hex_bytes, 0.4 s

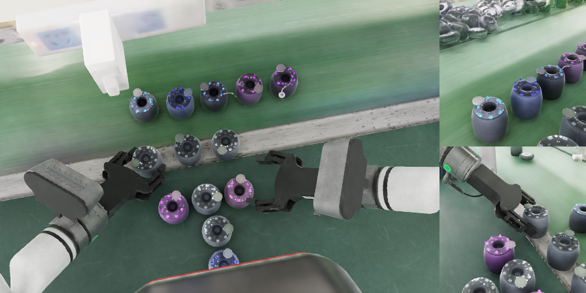R 67 704 152, -72 66 19, 25 -1 97, 64. L -130 735 189, 42 59 69, 86 0 -52, 51. Camera 783, 0 96 29, 100 0 0

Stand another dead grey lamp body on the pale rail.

80578F84C8177E87E50147C67DC8808008008005BF
